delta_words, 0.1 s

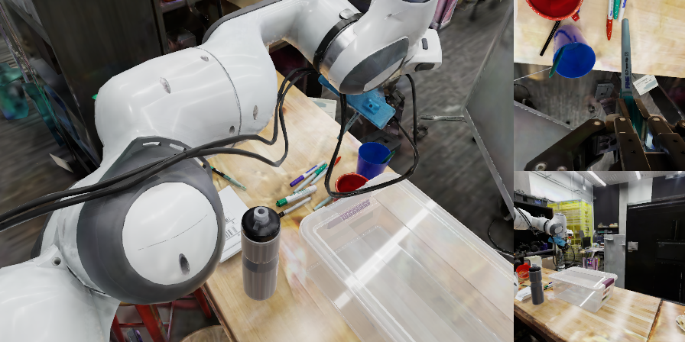R 232 492 661, 10 89 45, -71 -25 66, 12. Camera 772, 0 73 68, 100 0 0

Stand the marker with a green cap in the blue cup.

R right 32 down 11 away 19 ccw 5 tipright 8 close 12
